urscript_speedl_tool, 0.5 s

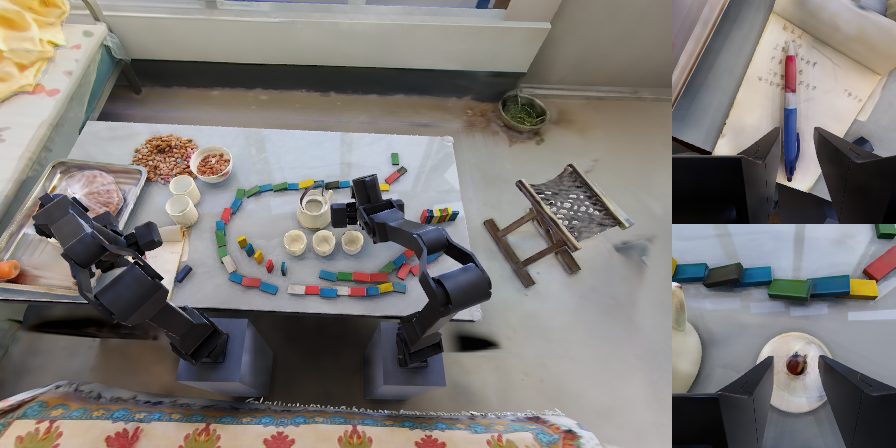R 91 809 512, -6 75 65, 100 0 9, 32. L -463 773 340, 5 99 13, 88 -10 46, 24. Camera 845, 2 87 50, 100 -2 0

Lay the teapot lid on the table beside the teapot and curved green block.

speedl(in_tool([0.008, 0.000, -0.057, 0.00, 0.00, 0.00]), a=5) # right
rq_move(161) # right
speedl(in_tool([0.000, 0.000, 0.000, 0.00, 0.00, 0.00]), a=5) # left
rq_move(182) # left
